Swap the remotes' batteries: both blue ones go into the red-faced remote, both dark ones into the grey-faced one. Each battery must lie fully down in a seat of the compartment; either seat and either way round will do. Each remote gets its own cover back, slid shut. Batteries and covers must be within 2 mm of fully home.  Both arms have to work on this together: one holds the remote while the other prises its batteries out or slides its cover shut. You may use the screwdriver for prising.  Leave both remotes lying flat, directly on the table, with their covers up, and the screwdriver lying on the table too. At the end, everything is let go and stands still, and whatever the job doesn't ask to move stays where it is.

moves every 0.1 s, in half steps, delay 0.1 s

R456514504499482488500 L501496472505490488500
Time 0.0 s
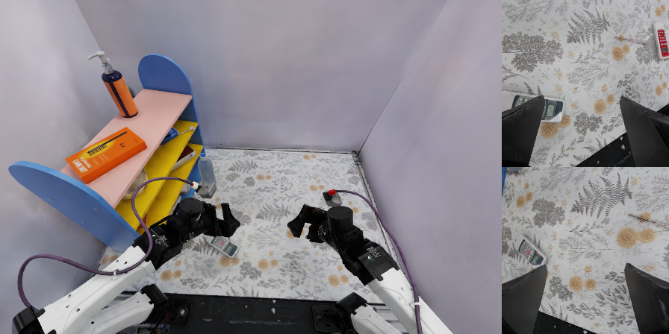C550 R545666331467558575590544505084 L485665335557552564581453466084

R412528508499464476500 L499492444511482475500
R374538508498450468500 L500484414518476463500
R363534517502446466500 L500464412526468451500
R367512527511448471500 L511464399523476447500
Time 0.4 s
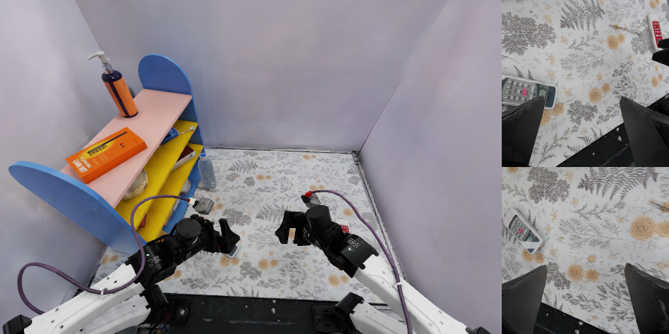C550 R530678328462571559592532522084 L486667319561543567577447463084

R369496528515448477500 L520476385520486449500
R369494530515448477500 L513480429512484461500
R371504526511448475500 L497476486507476474500
R375512520509448476500 L484468537503466480500
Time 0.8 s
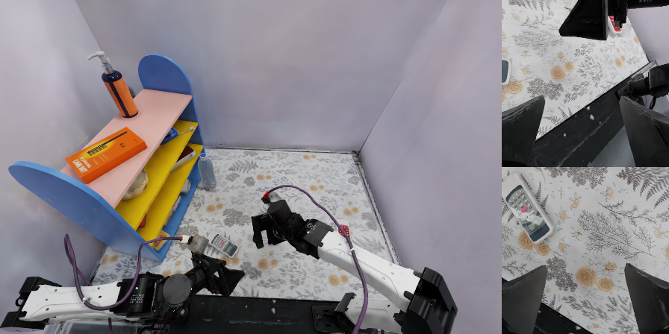C550 R510683330458578547587519546084 L491667300571527565565439455084

R379516514507448474500 L488472535501474484500
R388518507503450474500 L495478522501484488500
R396518503501452476500 L497482516502488490500
R408518498499456476500 L499486512502492492500
